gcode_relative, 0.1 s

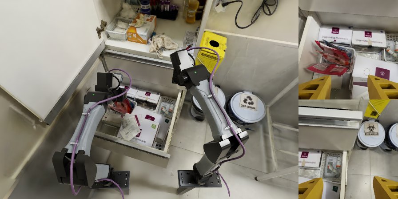R 385 -154 16, 66 -21 -72, -24 -97 6, 52. L 375 172 -70, 68 -16 -72, -21 -98 2, 38. Camera -128 9 590, 56 1 -83, -1 -100 -2

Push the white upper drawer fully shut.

T1 G91 G1 X27.3 Y2.0 Z1.3 A-1.0 B-2.4 C-1.6 S38.5
T2 G91 G1 X17.1 Y-13.9 Z-6.0 A-0.4 B-2.9 C-1.0 S18.9
